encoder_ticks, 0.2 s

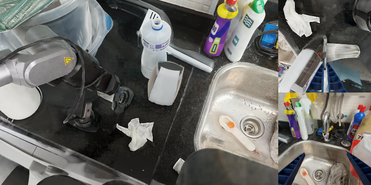R joints -8 -15 -41 -136 123 -77 64, 436 -312 161, 92 26 -28, 28 -96 3, 101. L joints -74 106 -71 -119 -65 -51 69, 363 264 100, 24 -36 -90, 16 93 -33, 7. Camera 31 70 813, 43 16 -89, 34 -94 0
1951,1879,1577,496,3448,1173,2778,101,1202,3249,1244,693,1313,1463,2838,7

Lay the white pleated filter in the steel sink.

1951,1879,1577,496,3448,1173,2778,101,1203,3247,1244,696,1314,1461,2838,0
